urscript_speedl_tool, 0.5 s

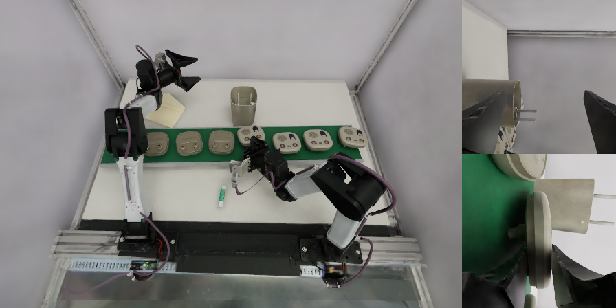R 76 752 484, -54 24 81, -7 -97 24, 24. L -146 633 749, 76 1 65, 0 -100 2, 88. Camera 844, -1 87 50, 100 1 0

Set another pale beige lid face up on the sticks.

speedl(in_tool([0.015, 0.220, -0.035, -0.05, -0.08, 0.00]), a=5) # right
rq_move(221) # right
speedl(in_tool([0.000, 0.000, 0.000, 0.00, 0.00, 0.00]), a=5) # left
rq_move(0) # left
